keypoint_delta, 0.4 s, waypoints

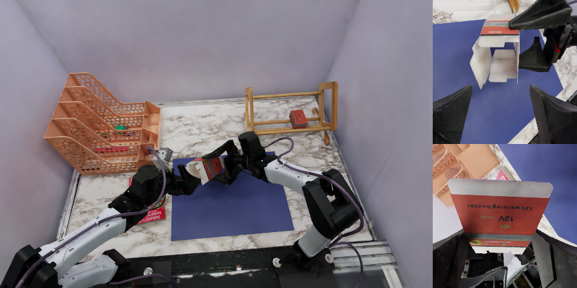R -33 800 443, -77 55 31, 32 76 -56, 83. L -109 775 383, 58 39 72, 78 -53 -34, 79. Camera 934, -1 83 56, 100 2 0

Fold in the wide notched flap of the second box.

R501499500503506494494488509 L501494501504489499500496505
